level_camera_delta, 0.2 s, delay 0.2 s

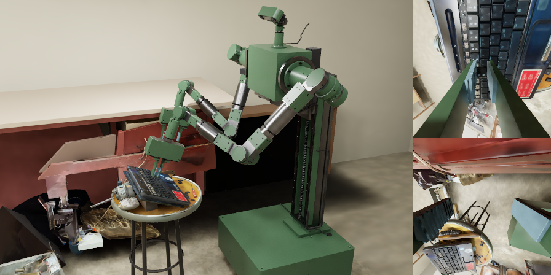R -192 781 2140, -26 96 -10, 89 28 36, 86. L -218 777 1683, -36 92 -12, 85 38 37, 15. Camera 909, 0 34 94, 100 0 0

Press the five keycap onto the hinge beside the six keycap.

R500500500500500500500 L483515487499500501485
